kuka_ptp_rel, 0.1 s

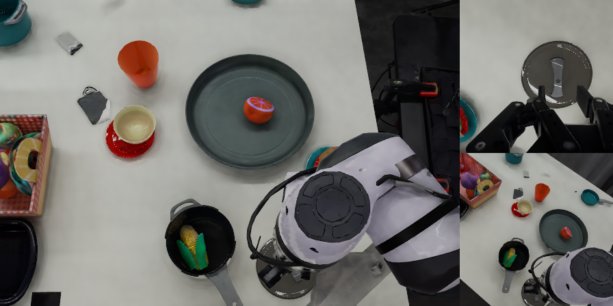R joints 21 18 9 -137 -6 155 82, 422 262 66, -2 0 -100, 72 70 -1, 44. Camera 516 377 831, 3 -36 -93, -100 -7 0

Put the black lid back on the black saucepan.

PTP_REL {A1 0.15, A2 0.65, A3 -0.19, A4 0.19, A5 -0.19, A6 0.35, A7 0.19}
GRIP(43.6)
